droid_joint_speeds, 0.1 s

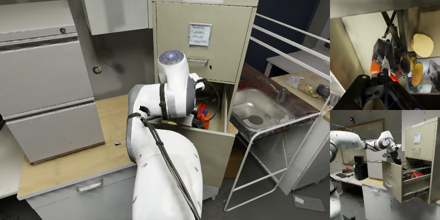R joints -23 -11 1 -106 -9 118 20, 542 -249 376, 31 -25 -92, 64 77 0, 61. Camera -53 4 929, 75 -23 -63, -30 -95 -1

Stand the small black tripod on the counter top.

[0.00, 0.01, 0.00, -0.03, 0.00, 0.05, 0.00, 0.30]
